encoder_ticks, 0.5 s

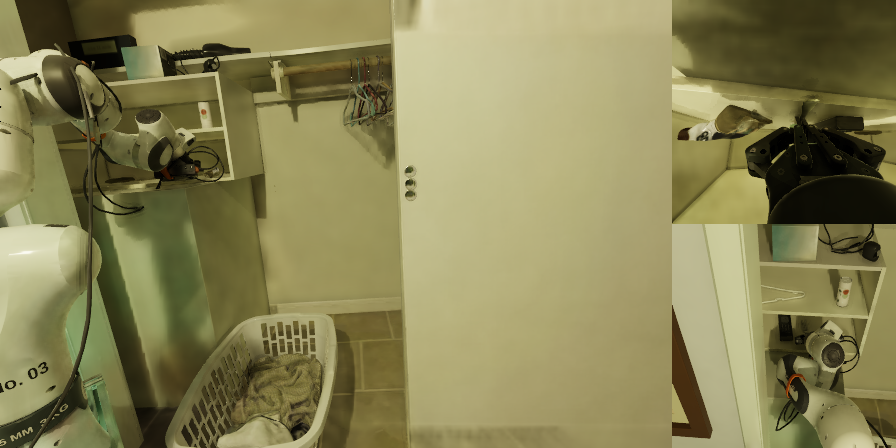R joints 64 22 -11 -95 23 172 -21, 670 -514 839, 69 -47 -55, 57 82 0, 5. Camera -593 -81 867, 70 -68 -23, -71 -70 -9
2774,2303,1922,970,2313,4010,1812,5

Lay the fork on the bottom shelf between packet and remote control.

2773,2323,1920,998,2312,4003,1817,0
